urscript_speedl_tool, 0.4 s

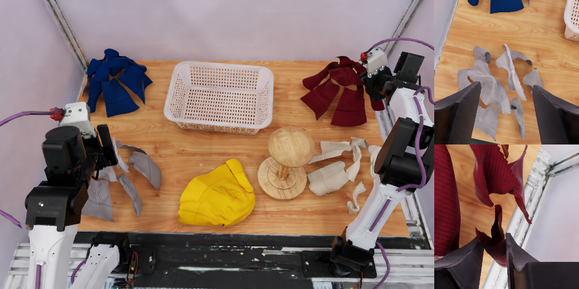R 495 823 699, -7 60 79, 85 -38 37, 25. L -307 670 392, -14 46 88, 99 1 16, 60. Camera 951, -2 86 51, 100 2 0

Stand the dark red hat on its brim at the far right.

speedl(in_tool([-0.011, -0.006, 0.009, 0.00, -0.01, -0.01]), a=5) # right
rq_move(255) # right
speedl(in_tool([0.000, 0.000, 0.000, 0.00, 0.00, 0.00]), a=5) # left
rq_move(78) # left
